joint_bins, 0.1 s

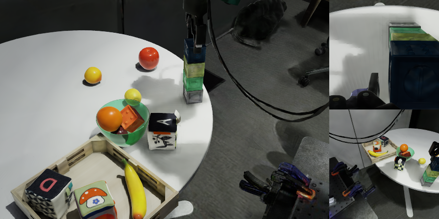R joints -37 32 6 -98 -4 130 -69, 573 -355 208, 0 0 -100, -64 77 0, 79. Camera 149 545 830, 38 -64 -66, -86 -51 0

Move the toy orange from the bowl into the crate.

128 126 128 127 128 128 128 254
